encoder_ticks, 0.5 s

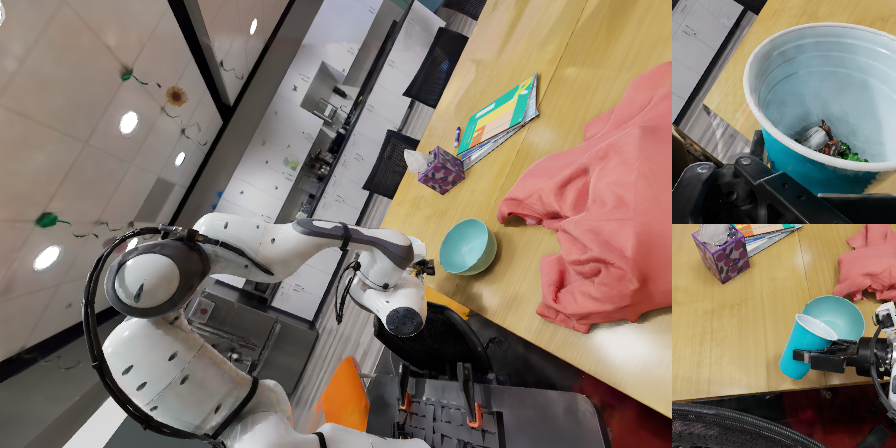R joints -29 22 13 -150 127 121 51, 503 33 139, 77 52 -36, 15 -70 -69, 80. Camera 80 -564 568, 56 80 -22, 24 -42 -88
1719,2296,2201,341,3495,3427,2625,80

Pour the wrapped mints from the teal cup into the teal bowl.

1615,2407,2200,395,3398,3238,2980,81
